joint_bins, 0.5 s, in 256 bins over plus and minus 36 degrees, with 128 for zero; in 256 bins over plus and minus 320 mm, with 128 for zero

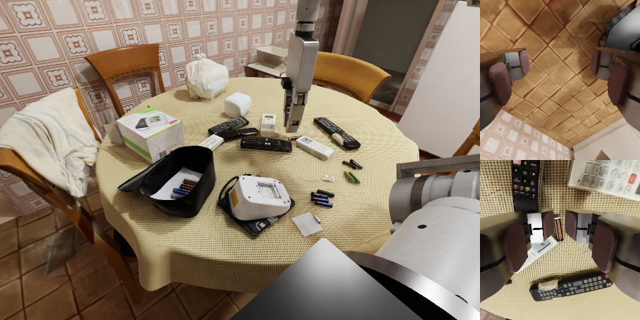R joints 49 55 103 51 -34 89 -67, 476 -585 48, -1 0 -100, 79 -61 -1, 27. L joints -149 -74 112 -107 -69 149 -22, 439 433 -68, -8 -3 -100, -67 -74 7, 102. Torso joints 24. Base. Head -38 39. Camera 44 -36 451, 62 -48 -63, -61 -79 0

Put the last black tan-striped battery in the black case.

127 124 126 140 126 114 131 90 128 128 128 128 128 128 128 255 128 128 128 128 128 128
